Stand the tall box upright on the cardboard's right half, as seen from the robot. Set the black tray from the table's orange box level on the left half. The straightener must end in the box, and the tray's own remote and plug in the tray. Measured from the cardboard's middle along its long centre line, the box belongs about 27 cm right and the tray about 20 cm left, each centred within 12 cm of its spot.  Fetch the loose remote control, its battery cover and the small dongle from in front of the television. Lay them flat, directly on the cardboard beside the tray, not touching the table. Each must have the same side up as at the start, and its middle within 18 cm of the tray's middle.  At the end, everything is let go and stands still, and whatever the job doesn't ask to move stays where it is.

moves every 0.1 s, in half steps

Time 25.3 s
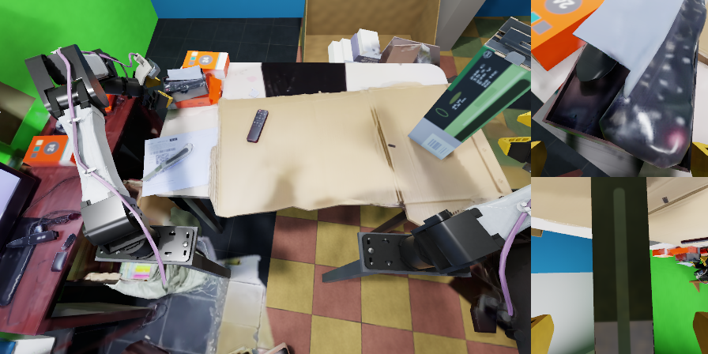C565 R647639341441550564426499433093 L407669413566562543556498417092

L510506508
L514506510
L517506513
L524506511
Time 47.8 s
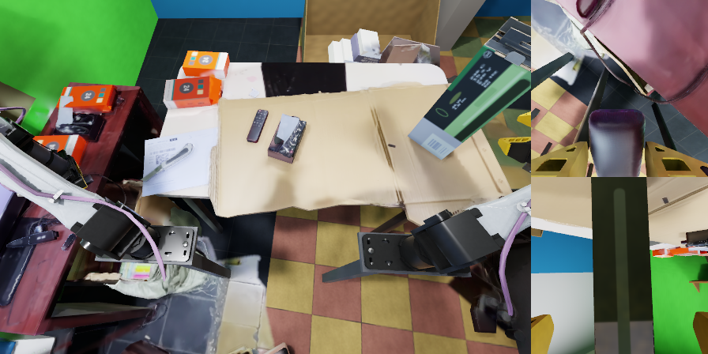C565 R647639341441550564426499433093 L357673329501600500447501585034

L602472599499582498490
L606472594500582500490
L611472586500582500490
L615472582500582500490
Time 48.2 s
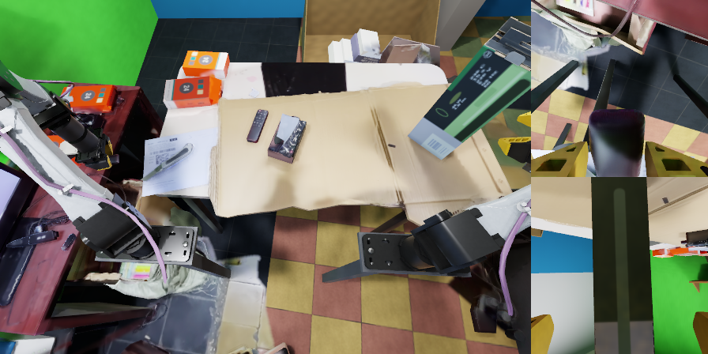C565 R647639341441550564426499433093 L374672347501600500486501599034

L622472570500582500490
L624472562500582500490
L628472554500582500490
L633472547500582500490
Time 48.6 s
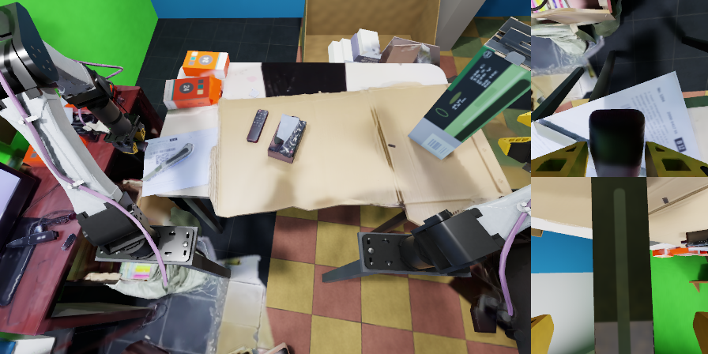C565 R647639341441550564426499433093 L395671359501600499528500596034

L636472535500582500490
L638472529500582500490
L639472519500582500490
L640472509500582500490
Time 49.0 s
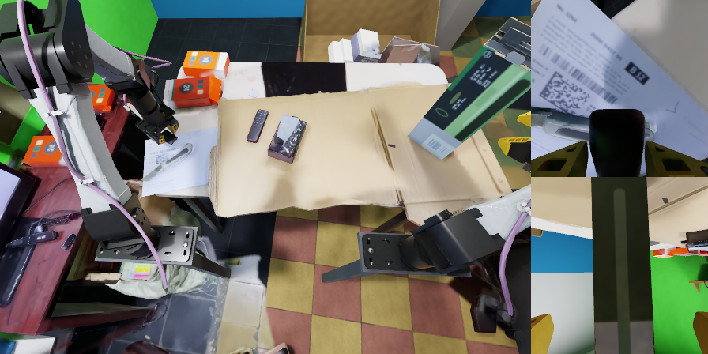C565 R647639341441550564426499433093 L418671365501600499565500576034

L641472499500582500490
L639472493500582500490
L639472481500582500490
L639472474500582500490
